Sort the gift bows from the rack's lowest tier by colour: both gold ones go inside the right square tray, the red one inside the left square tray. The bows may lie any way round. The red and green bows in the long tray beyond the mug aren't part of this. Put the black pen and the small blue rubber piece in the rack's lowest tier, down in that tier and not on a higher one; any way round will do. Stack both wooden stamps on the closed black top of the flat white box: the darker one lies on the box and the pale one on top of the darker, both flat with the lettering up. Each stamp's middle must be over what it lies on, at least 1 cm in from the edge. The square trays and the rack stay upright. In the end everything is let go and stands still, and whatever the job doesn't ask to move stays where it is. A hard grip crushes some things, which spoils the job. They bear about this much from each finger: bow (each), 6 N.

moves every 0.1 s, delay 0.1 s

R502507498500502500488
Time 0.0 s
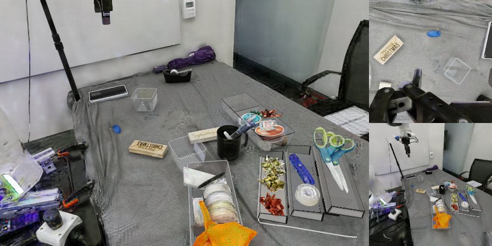C534 R435542456480597514455478587083e349475379

R503514496499503499488
R508533491498508499491
R513550486497513498500
R518569480495518497500
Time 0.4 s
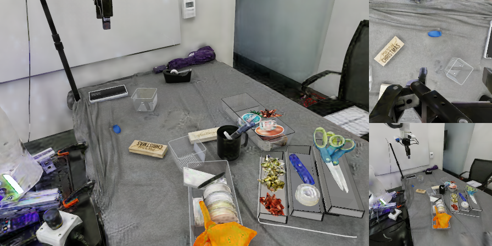C534 R436546456481597514458479588071e349475380

R521581475494521496500
R522587473493523495500
R521589472493523495500
R520589473492523495500
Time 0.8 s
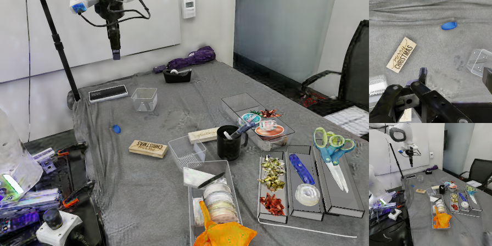C534 R442570450486598513477484596071e352474382

R520588473492523495500
R521587474493523496500
R522587474493523496500
R523588474493523496500
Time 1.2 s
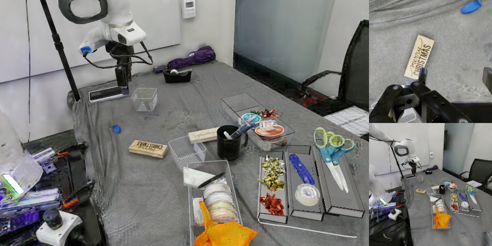C534 R448596442493599509499490600071e361473388

R523589475492523496500
R521584478493521497500
R520578481494520498500
R516559487496515498500
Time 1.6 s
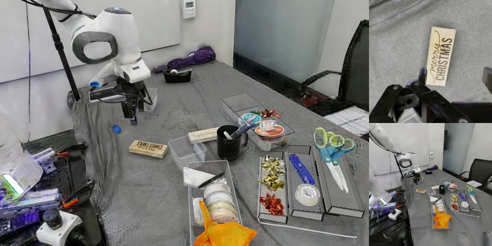C534 R453622434498600503522497598071e379475397

R514543491497511499500
R513523495499507499500
R511509497499504499500
R509501498
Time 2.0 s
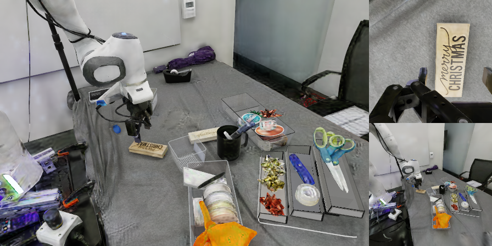C534 R455635432498600501532500595071e393479402

R507498498
R506498497
R505498497
R504499497
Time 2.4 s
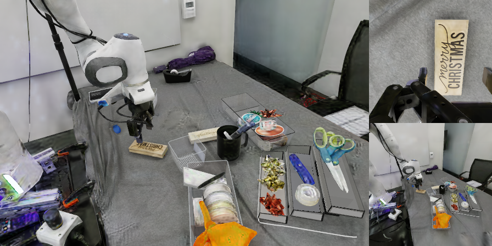C534 R457636432499600500533500594071e394480402

R502499498
hold
hold
hold
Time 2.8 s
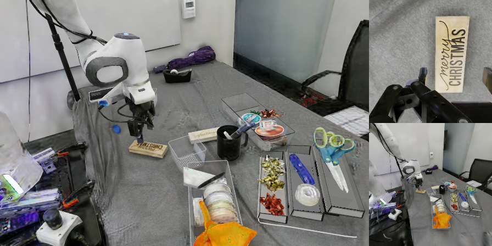C534 R457635431500600500533500594071e394480402

hold
R500507501
R500514502
R501529503
R502543504
R502546504
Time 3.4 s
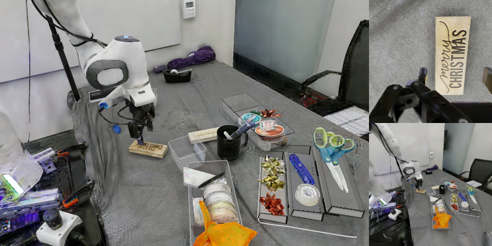C534 R457638432500600500533500594071e397482403

R502544504
R503536504
R503528504
R501518503
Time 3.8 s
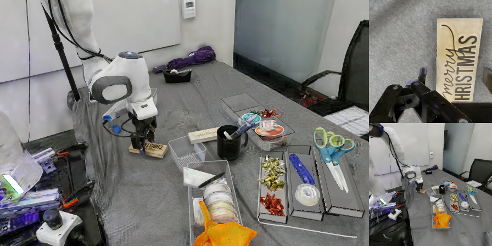C534 R457650432499600500533500594071e407488407

R499510502
R499505501
R499502501
hold
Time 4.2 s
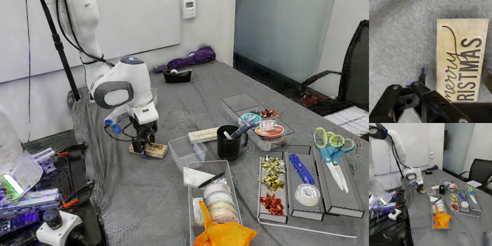C534 R457653432499600500534500594071e410490409

hold
R499501502
R499501502
R499501501500500499460
R499501501500500499460
R499501500500500500460
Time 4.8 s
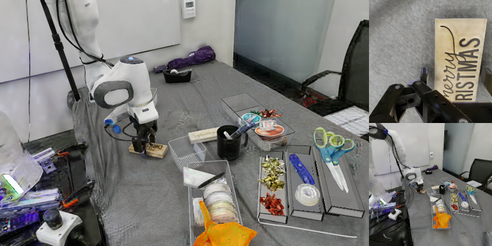C534 R458653432500600500533500594063e410490409

R498501499500500500460
R499501499500500500460
R499501499500500500460
R499501499500500500460
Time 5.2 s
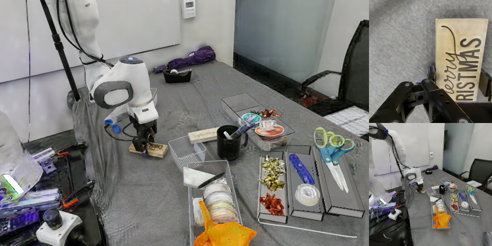C534 R458653432500600500533500594052e409490410

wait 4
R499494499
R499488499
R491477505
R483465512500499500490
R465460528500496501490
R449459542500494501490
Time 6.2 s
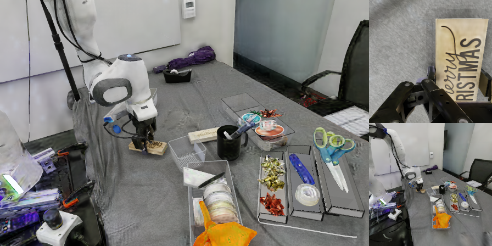C534 R456650435501600500532499595052e406488410

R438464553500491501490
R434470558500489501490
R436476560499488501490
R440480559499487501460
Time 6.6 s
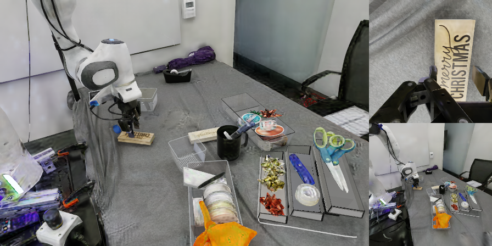C534 R440643452501600501523499597043e395483413

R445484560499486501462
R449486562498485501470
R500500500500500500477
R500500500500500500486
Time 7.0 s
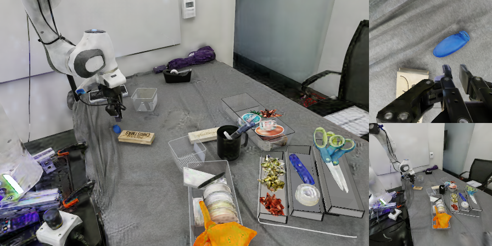C534 R423639471500600502509498600009e388481416

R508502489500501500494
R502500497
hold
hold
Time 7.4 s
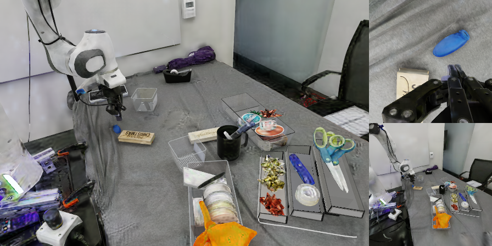C534 R425640470501600502512498599000e388481417

hold
R500492499500498500540
R500484498500498500540
R516481483500502501540
R532479466499506501540
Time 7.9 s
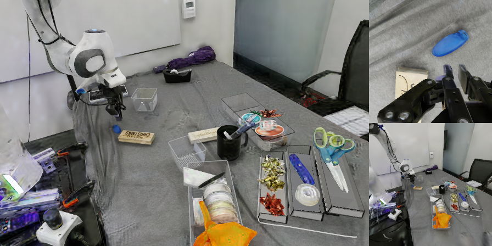C534 R425639470501600502511498599015e388481416

R545482450498510502540
R550486442498511502540
R539490451498508502535
R526493464499504502526
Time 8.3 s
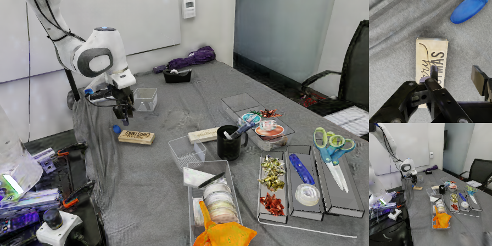C534 R439636458501600501519498598049e388480411

R511494481499502502518
R502494492499501502509
R498494497
R498494498
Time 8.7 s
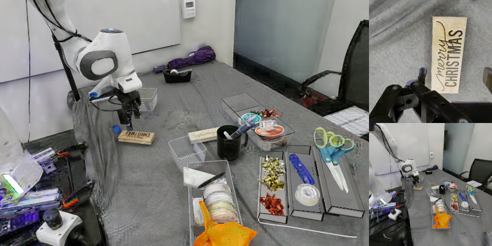C534 R444636451501600501522499598072e390480409

R498494498
R498494498
R499494499
R500494500
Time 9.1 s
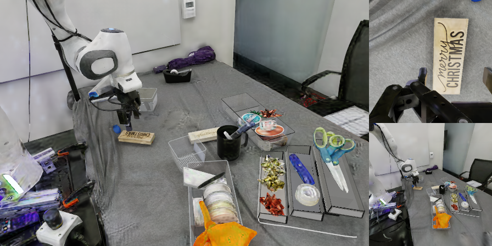C534 R443636451500600500522500598072e389479408

R500496500
hold
hold
hold
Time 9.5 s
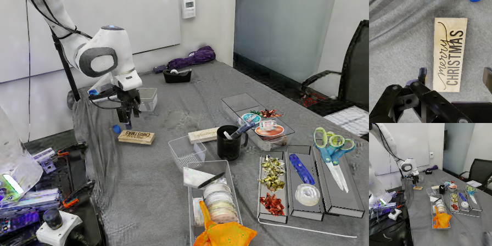C534 R443634451500600500522500598072e388479407

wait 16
R502507501
R502515502
R503531503
R505545503
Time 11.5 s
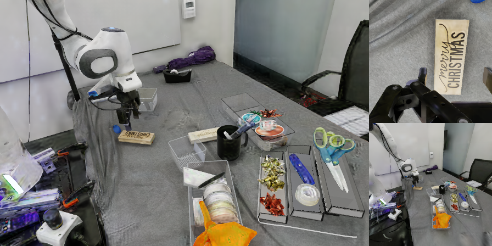C534 R443636450499600500522500598072e390480409

R505547503
R506544503
R508535502
R509527502
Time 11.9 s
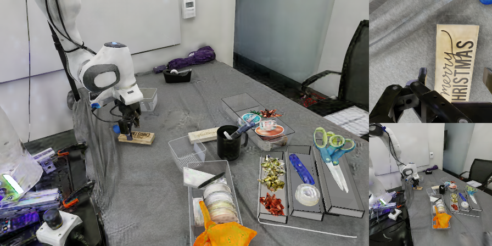C534 R442648451498600500522500598072e399485415

R508516501
R506509500
R506503500
R506501500
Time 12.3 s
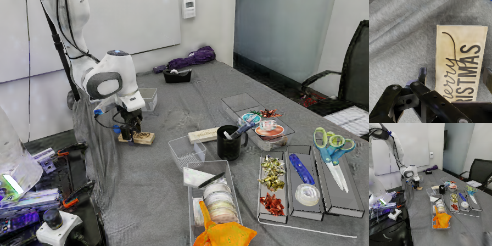C534 R442653451498600500522500598072e403489419

R506500500
R506500499
R506500499
R504500499
R503500500500501499460
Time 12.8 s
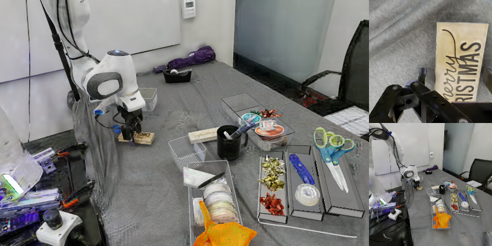C534 R443653451499600500522500598072e403490419

R501501501500501499460
R500501501500501500460
R499501500500501500460
R500501500500500500460
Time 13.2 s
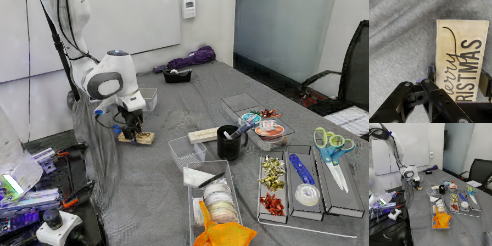C534 R443653451500600500522500597052e403490419

R500501500500500500460
R500501500500500500460
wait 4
R500494500
R500487500
R495472508
R491457516500499500490
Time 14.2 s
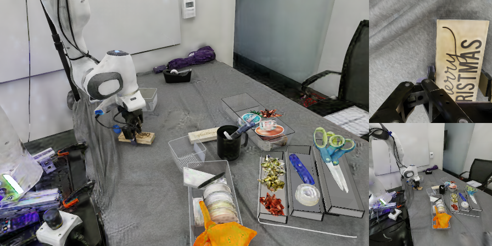C534 R444653451500600500522500597052e402489419

R478446535500495501490
R467438550500492501490
R458441563500489501490
R454446568500488501490
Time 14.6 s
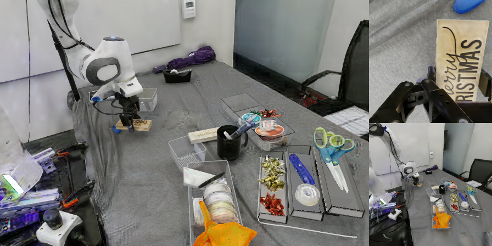C534 R439642462500600501517499599052e394484417

R453456569499487501490
R455463569499486501490
R458472570498484501490
R460478572498483501490
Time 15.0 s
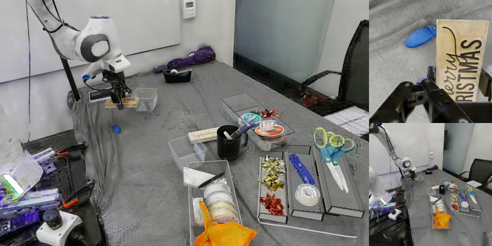C534 R425631486500600502502498600052e385481418

R461487574498483501490
R461495577498484501490
R462505579497484501490
R463512580497485501490
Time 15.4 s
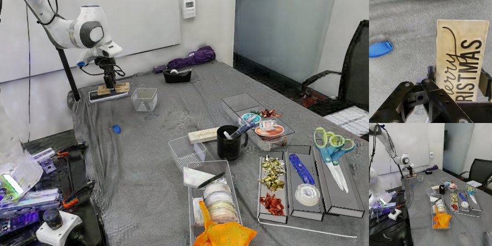C534 R412626508501600503485498599052e383484425

R465521580497486502490
R466527580497487502490
R470530574498489502490
R474531568498491501490
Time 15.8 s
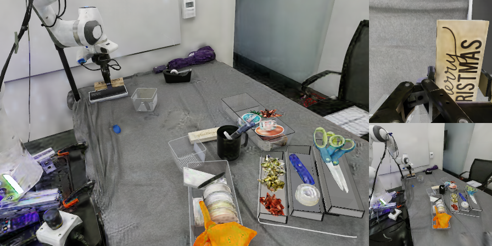C534 R401632532501600502470498595052e384494439

R481525551498495501490
R488517537498498501490
R495507522
R500498511
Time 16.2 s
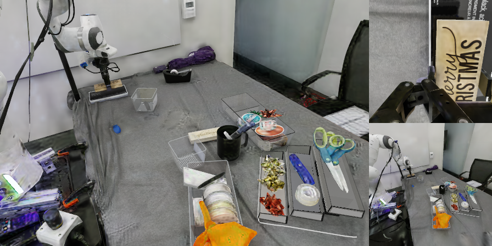C534 R394642546500600502465498593052e385505451

R502493504
R501491501
R500491499
R499492498
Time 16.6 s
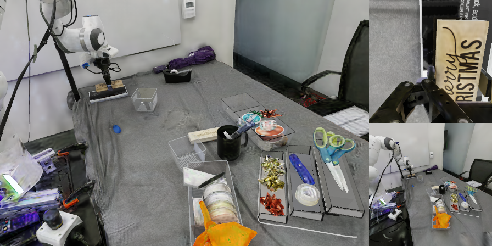C534 R394642549500600502465498594052e385508453

R499492498
R498494498
R498495498
R498496498
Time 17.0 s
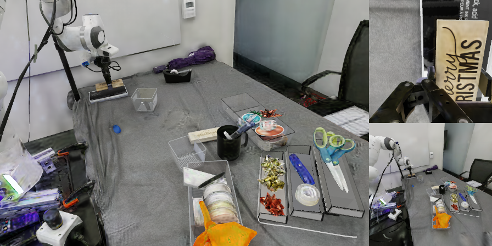C534 R395641549500600501465499594052e385508453

R498496498
R498497498
R499498498
R499500497
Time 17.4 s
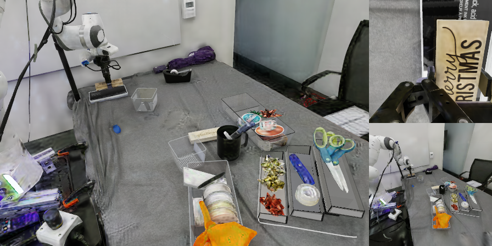C534 R395640549500600500465500594052e385507453

R499501497
R499501497
hold
hold
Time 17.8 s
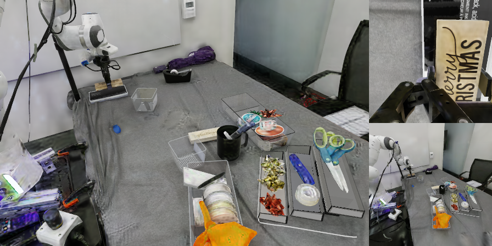C534 R394641548500600500465500594052e385507452

hold
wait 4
R503505503
R505510505
R505518507
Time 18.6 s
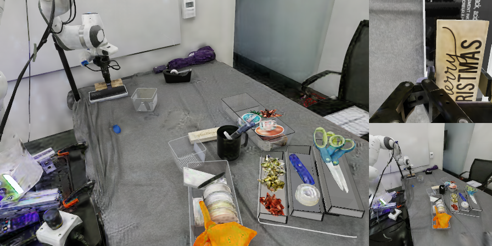C534 R395640548500600500465500594052e385507452

R504525508500501500490
R503528509
R503528511
R504522510
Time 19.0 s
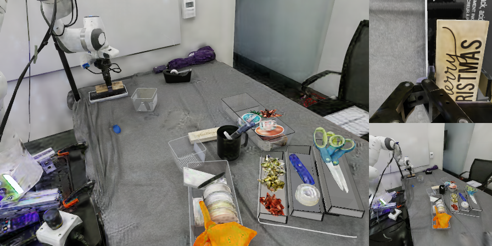C534 R395644547499600499465500594052e385509453

R504517508
R504512508
R504509508
R504508508
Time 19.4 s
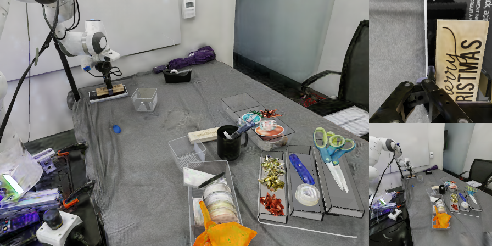C534 R395647547498600499465500594052e386511454

R504508508
R504508508
R504508508
R503507507501500499520
R502506506501500499520
R501504504500500499520
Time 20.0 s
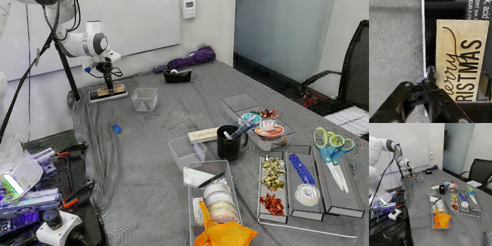C534 R395649548499600500466499594055e386512455

R500501502500500499513
R500500500500500499505
hold
R501499498
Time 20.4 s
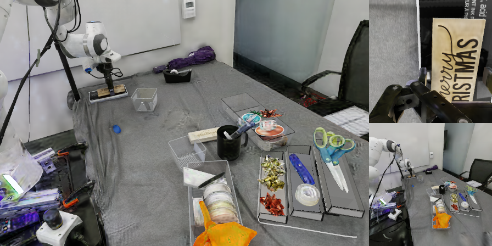C534 R395650550499600501465499594071e386513456

R501499498
R501499498
hold
hold
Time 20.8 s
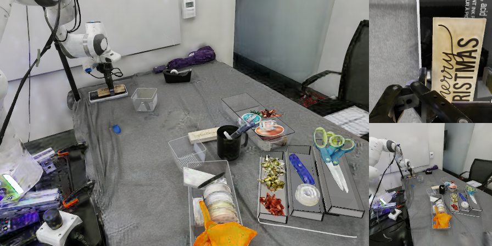C534 R396650549500600501466499594071e386513456

hold
R500492498
R500485498
R502472496
R504460493
R520454475
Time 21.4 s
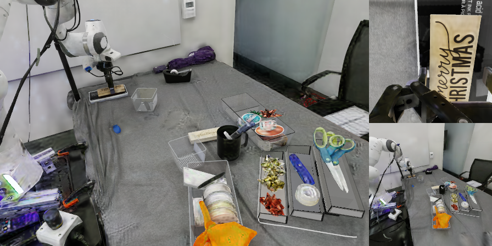C534 R396647551500600502466498594071e386511455

R535452457
R550459439498500502500
R558466429498501503500
R560474424498501503500
